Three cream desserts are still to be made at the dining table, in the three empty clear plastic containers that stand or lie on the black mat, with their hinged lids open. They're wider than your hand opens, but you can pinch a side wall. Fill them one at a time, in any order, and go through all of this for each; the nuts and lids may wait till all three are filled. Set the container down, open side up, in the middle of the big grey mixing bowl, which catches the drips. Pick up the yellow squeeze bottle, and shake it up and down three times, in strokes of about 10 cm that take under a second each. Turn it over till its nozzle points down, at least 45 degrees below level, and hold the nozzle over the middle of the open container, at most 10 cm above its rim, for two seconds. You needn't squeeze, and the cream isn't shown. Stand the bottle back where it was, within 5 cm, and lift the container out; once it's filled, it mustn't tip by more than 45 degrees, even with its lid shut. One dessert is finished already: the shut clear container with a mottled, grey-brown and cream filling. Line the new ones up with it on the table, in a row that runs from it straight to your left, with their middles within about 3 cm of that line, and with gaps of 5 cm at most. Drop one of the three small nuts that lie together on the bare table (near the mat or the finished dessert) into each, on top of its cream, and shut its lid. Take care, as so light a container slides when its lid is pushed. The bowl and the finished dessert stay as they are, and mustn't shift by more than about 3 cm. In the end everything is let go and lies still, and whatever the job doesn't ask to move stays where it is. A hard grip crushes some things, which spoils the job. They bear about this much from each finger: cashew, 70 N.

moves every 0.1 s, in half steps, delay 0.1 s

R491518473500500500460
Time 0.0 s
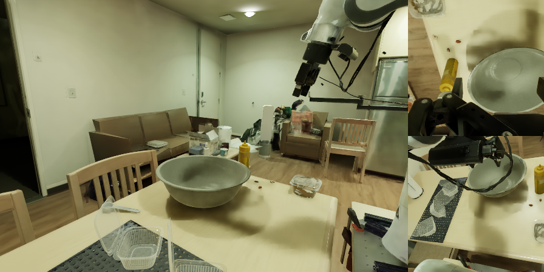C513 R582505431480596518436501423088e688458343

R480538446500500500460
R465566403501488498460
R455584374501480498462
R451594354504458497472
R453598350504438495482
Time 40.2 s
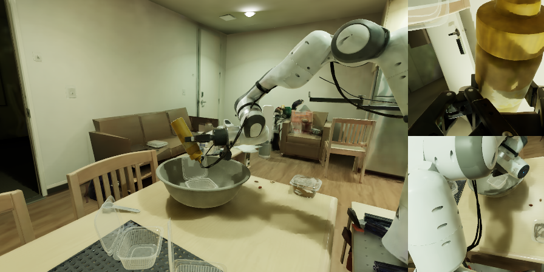C513 R482548462401507490507468406054e610464408

R609406568399530502490
R619444567386534502490
R622472566378536503490
R622500564377538502490
R622516564376540504490
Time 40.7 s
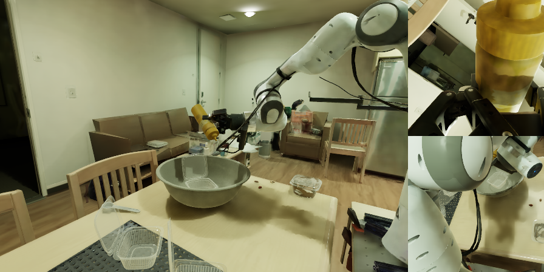C513 R501534476400504505494417445054e624454403

R621526563376540504490
R619532562375540506490
R616540563375540506490
R613546561375540506490
R607558559376540504490
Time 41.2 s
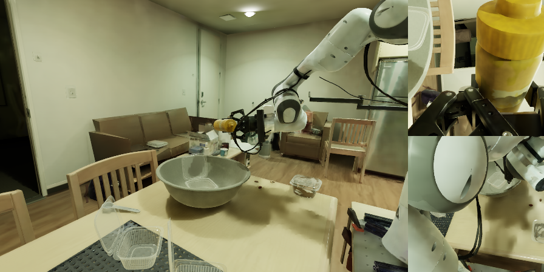C513 R524540488403513522493403524054e631450400

R602568556376538504490
R591584551376538504490
R581596548376538504490
R568620544378536505490
R555644542382536505490
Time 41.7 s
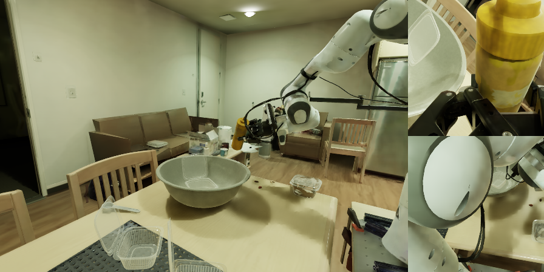C513 R544553496409531527508450586054e634451402

R534656539408528502490
R517660539431522500490
R499638535460512500490
R488616530477506502490
R483584530489504504490
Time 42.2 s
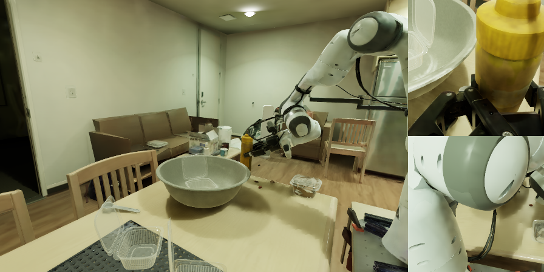C513 R553579498412543522523496597054e630457413

R483560530496504505490
R483540530499504506490
R486528529502504505490
R487518527502502505490
R488512525505502504490
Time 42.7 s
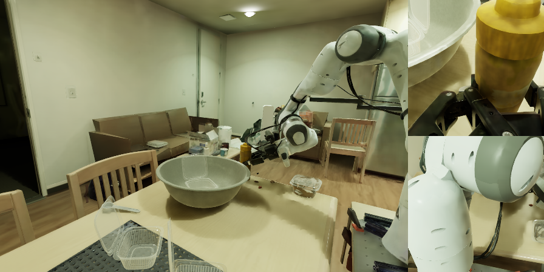C513 R552589498413544520523501597054e627463420

R488508525505502504490
R489508523505502504490
R489506523505502504490
R490508522505502504490
R490508520
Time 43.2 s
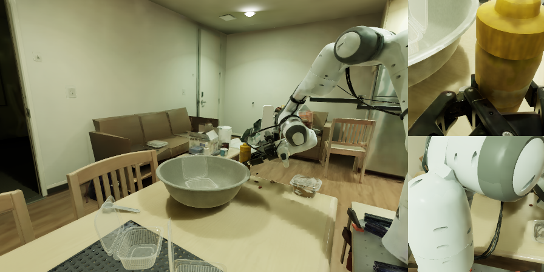C513 R551589499412544520523501597054e626464421

R493508514
R497506507
hold
hold
hold
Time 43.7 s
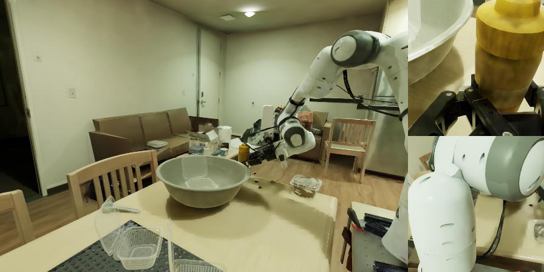C513 R550590502412542522524500597054e626466423

hold
hold
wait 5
R502500496498500499534
R504500497498500499534
R534486490498500499534
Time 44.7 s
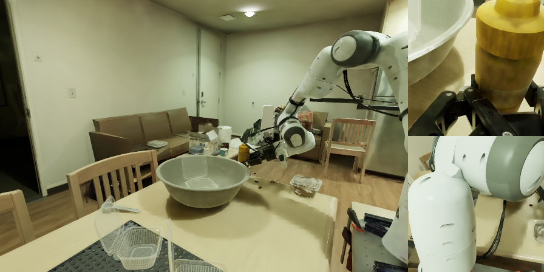C513 R550590502412542522524500597058e626465423

R562470481498500499527
R607444463500494496517
R637420446499486493508
R628400415501466485500
R605390389499450479500
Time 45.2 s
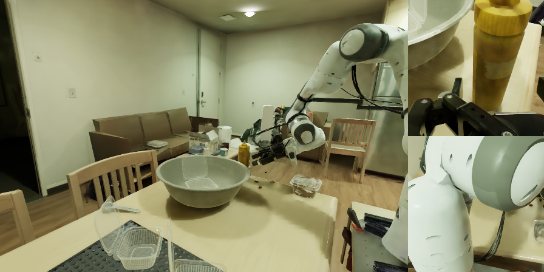C513 R564586499413546519520497598088e632460418

R549394362502428468500
R504404344506414461500
R462420344515406456500
R436434347522404455500
R409446367529402459500
